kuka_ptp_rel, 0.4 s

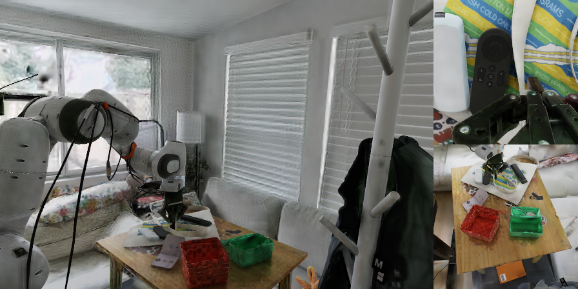R joints 17 12 4 -116 0 127 110, 545 216 27, -2 1 -100, 100 3 -2, 1. Camera -9 -703 519, 63 76 -14, 77 -63 4

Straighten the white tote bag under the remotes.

PTP_REL {A1 0.62, A2 -0.13, A3 -0.72, A4 -0.16, A5 0.37, A6 0.12, A7 -0.23}
GRIP(0.3)
